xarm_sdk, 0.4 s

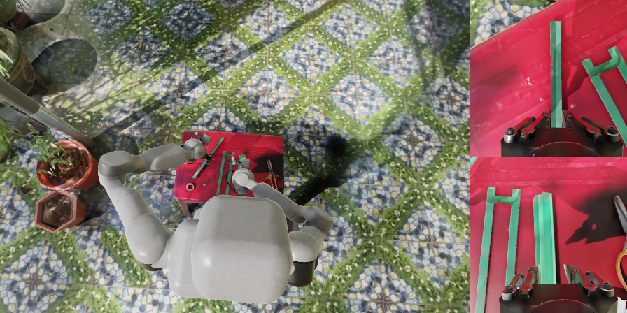R 365 -48 72, 26 -1 -96, 0 -100 1, 37. L 478 158 32, 21 -12 -97, -48 -88 0, 15. Camera 50 -19 1378, 31 2 -95, 8 -100 1
right.set_servo_cartesian([365.5, -48.3, 71.7, 179.4, -15.3, -0.1])
right.set_gripper_position(361)
left.set_servo_cartesian([477.7, 157.7, 31.7, 179.7, -13.7, -28.7])
left.set_gripper_position(145)

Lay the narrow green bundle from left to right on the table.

right.set_servo_cartesian([365.7, -48.4, 71.8, 179.5, -15.3, -0.1])
right.set_gripper_position(358)
left.set_servo_cartesian([506.0, 154.2, 33.6, 180.4, -14.0, -46.2])
left.set_gripper_position(97)
